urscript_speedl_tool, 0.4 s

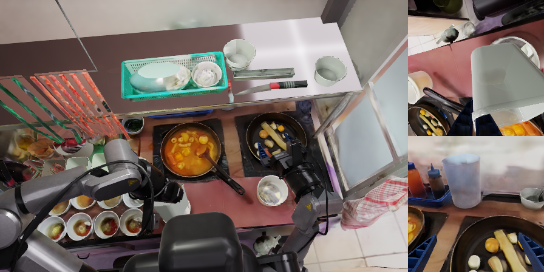R 229 941 408, -35 31 88, 93 5 36, 101. L -101 891 190, 38 92 -12, -91 39 16, 3. Camera 1089, -2 91 41, 100 2 0

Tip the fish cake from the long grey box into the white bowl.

speedl(in_tool([0.000, 0.000, 0.000, 0.00, 0.00, 0.00]), a=5) # right
rq_move(0) # right
speedl(in_tool([0.019, -0.022, 0.027, 0.33, 0.19, -0.37]), a=5) # left
rq_move(254) # left
